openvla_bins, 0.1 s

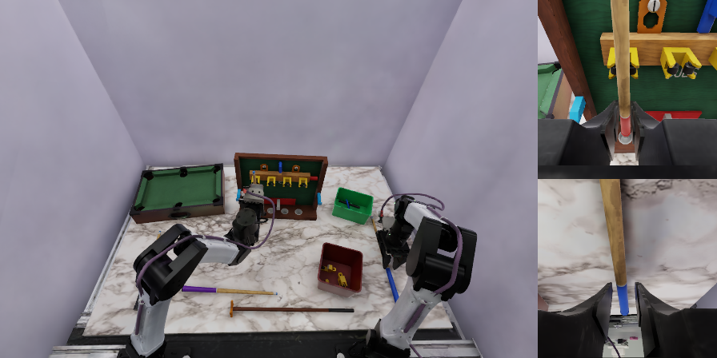R 417 294 848, 0 74 67, 100 3 -3, 32. L -48 54 888, 6 -78 62, 100 4 -4, 13. Camera 840, 1 -68 -73

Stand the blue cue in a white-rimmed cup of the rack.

128 129 128 128 128 128 93 128 128 128 128 128 128 0
